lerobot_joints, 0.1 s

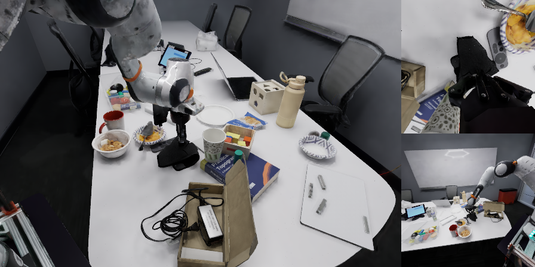R joints 12 47 5 -102 -8 150 57, 612 189 62, 0 0 -100, 59 81 0, 10. Camera 125 -336 634, 61 53 -59, 67 -74 3
{"j1.pos": 12.1, "j2.pos": 46.8, "j3.pos": 5.1, "j4.pos": -102.0, "j5.pos": -7.8, "j6.pos": 149.7, "j7.pos": 57.2, "grip.pos": 11}

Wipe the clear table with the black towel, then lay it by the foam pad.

{"j1.pos": 12.0, "j2.pos": 46.3, "j3.pos": 5.1, "j4.pos": -102.3, "j5.pos": -7.8, "j6.pos": 149.5, "j7.pos": 57.2, "grip.pos": 26}
